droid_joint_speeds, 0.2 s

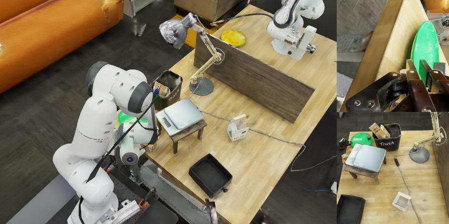R joints -4 31 15 -154 146 125 -87, 381 207 30, 54 63 -56, 54 25 81, 12. Camera -133 -480 1295, 47 37 -80, 62 -78 0

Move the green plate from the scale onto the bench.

[-0.19, -0.56, -0.09, -0.33, -0.72, 0.18, 0.44, 0.86]
